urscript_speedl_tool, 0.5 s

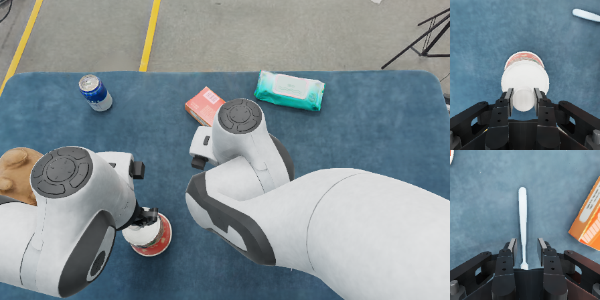R 20 762 251, -2 100 3, 28 -3 96, 28. L -189 682 123, -1 100 0, 100 1 -2, 27. Camera 859, 1 92 39, 100 -1 0

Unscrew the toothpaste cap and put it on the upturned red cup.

speedl(in_tool([-0.001, -0.002, 0.002, 0.01, -0.01, 0.01]), a=5) # right
rq_move(171) # right
speedl(in_tool([0.002, 0.001, -0.002, 0.00, 0.00, 0.00]), a=5) # left
rq_move(255) # left
